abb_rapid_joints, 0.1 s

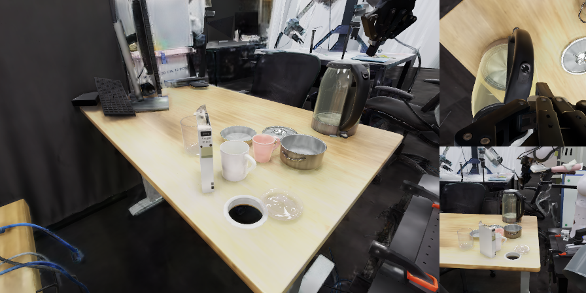R joints -17 -33 -5 -155 -7 137 18, 389 -165 278, 23 -13 -96, 58 81 3, 0. Camera 204 527 340, 66 -57 -49, -67 -74 -2
MoveAbsJ [-17.2,-33.4,-4.8,-154.8,-6.8,137.2,17.7], vmax, fine, tool0;
g_MoveTo 0.0;

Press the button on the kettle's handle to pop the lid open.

MoveAbsJ [-20.6,-35.4,-0.7,-157.7,-9.3,139.4,26.2], vmax, fine, tool0;
